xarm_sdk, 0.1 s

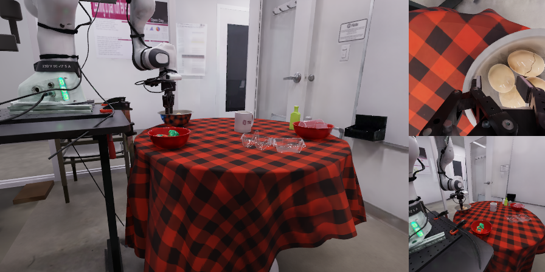R 442 205 75, -1 -1 -100, 54 84 -1, 56. Camera 128 -961 248, 39 89 -24, 91 -41 0
arm.set_servo_cartesian([441.6, 205.1, 75.2, -179.2, -0.4, 147.3])
arm.set_gripper_position(536)

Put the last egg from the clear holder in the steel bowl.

arm.set_servo_cartesian([440.5, 205.6, 86.8, -180.0, -0.2, 146.9])
arm.set_gripper_position(535)
